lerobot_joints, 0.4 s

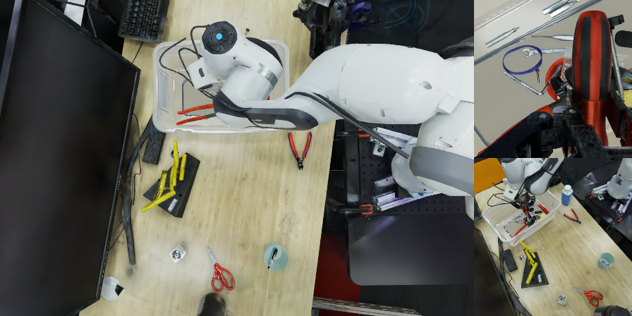R joints -13 31 -11 -109 11 139 -95, 568 -255 106, -1 1 -100, -89 46 1, 27. Camera 544 3 1029, 0 -5 -100, -100 2 -1
{"j1.pos": -13.5, "j2.pos": 31.3, "j3.pos": -11.2, "j4.pos": -109.0, "j5.pos": 10.7, "j6.pos": 138.6, "j7.pos": -95.5, "grip.pos": 31}

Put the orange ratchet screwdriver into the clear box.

{"j1.pos": -14.2, "j2.pos": 37.0, "j3.pos": -10.3, "j4.pos": -106.7, "j5.pos": 12.1, "j6.pos": 142.8, "j7.pos": -94.1, "grip.pos": 0}
